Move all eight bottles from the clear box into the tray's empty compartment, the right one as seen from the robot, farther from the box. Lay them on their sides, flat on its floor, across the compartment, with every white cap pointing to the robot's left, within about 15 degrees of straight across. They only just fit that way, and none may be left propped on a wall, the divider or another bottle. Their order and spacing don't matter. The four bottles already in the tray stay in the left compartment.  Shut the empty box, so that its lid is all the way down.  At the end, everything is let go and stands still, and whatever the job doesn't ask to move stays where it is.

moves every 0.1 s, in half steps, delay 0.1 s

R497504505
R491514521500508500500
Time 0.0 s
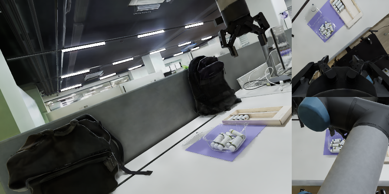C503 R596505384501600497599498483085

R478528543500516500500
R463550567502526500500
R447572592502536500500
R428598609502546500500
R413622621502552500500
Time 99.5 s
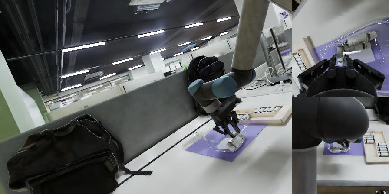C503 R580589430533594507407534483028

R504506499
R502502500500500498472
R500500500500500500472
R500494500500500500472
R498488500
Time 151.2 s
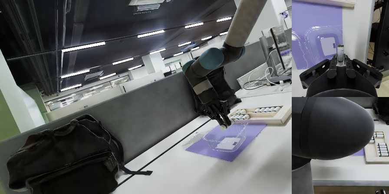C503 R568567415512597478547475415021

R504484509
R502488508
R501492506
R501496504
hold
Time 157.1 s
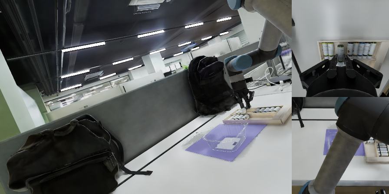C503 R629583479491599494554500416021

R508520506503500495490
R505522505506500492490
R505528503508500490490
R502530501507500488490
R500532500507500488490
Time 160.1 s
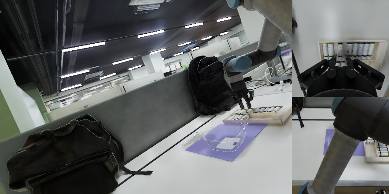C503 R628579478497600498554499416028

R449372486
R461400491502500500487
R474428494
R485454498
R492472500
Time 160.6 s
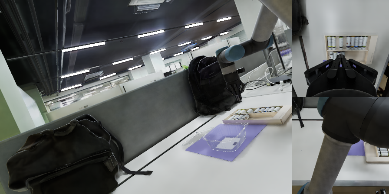C503 R622565476497600498554499416001

R495480503
R497484503
R497488505
R499492502
R499496502
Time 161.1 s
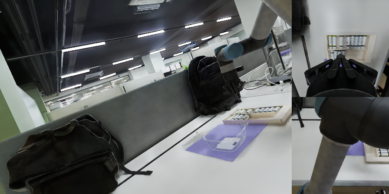C503 R622563476498600498554500416001

hold
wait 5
R493506498499500496499
R468514494496500491499
R431526486493502479499
R385538477489502466499
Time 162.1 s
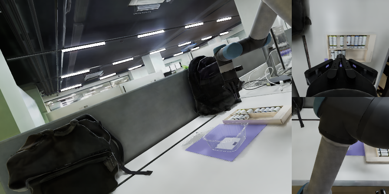C503 R618563476501600498554497416001

R338548464490502453499
R298554450495502439499
R263554435502500427499
R309542445506498441499
R290536435517496436499
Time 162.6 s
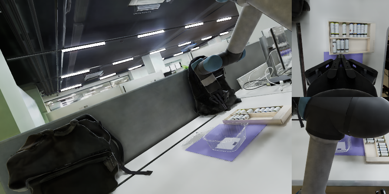C503 R590570469531595495549480415001

R272530421529490435499
R317522434526492448499
R292518420538488445499
R276512405549482449499
R320510421539484459499
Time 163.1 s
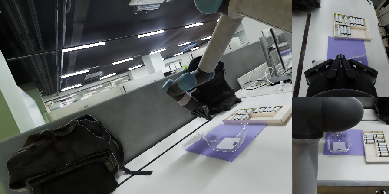C503 R559573458556582512548480414001

R304504407548480461499
R301500397553476466499
R300498391556474469499
R317496393552474477499
R354498413541480484499
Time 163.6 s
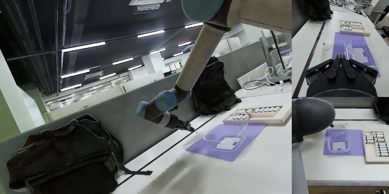C503 R532572445566565537554492416001

R404500439528486489499
R443502463517492494499
R472504480507496496499
R487506489
R495506495
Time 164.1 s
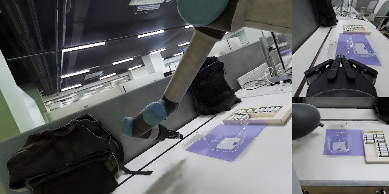C503 R520571438566558548559500419001

R499506496
R500506498
R502504500
hold
hold
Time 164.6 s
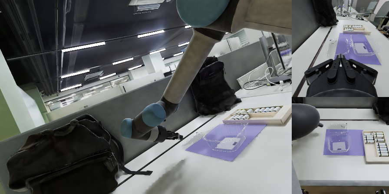C503 R520572437566557548559500419001

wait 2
R502512501
R505524503
R505534505
R507542504
R510546506
R510548506
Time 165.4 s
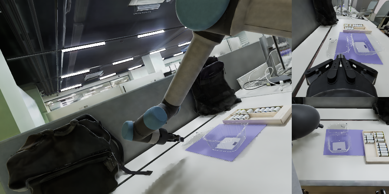C503 R520576438566557548559500419001

R512550507
R510544506
R512542507
R515542509
R515540509
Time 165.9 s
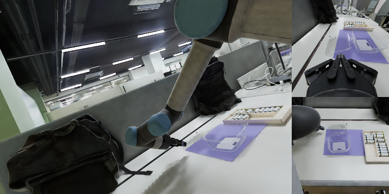C503 R521583439566557548559500419001

R519542512
R522540515
R520532514
R524526515
R527522516
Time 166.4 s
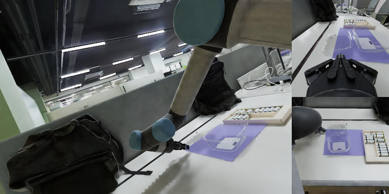C503 R524588440566558548559500419001

R527516518
R530510519
R522498515
R517488510
R510468508
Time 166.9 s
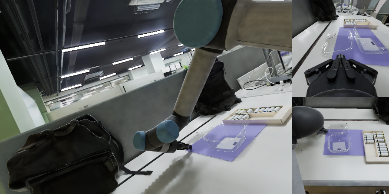C503 R527590443566557548559499419001

R504448509
R500430508
R500416508
R504406501
R509398494
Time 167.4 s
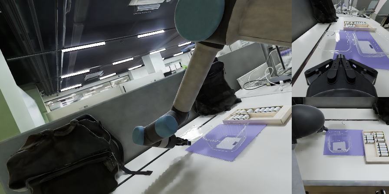C503 R527581443566557548559499419001

R519398479
R529402466
R532418461
R531434459
R529450460
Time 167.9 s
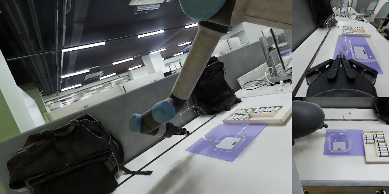C503 R531569439567557548559499419001

R528458462
R523468468
R522474466
R522478466
R524482463
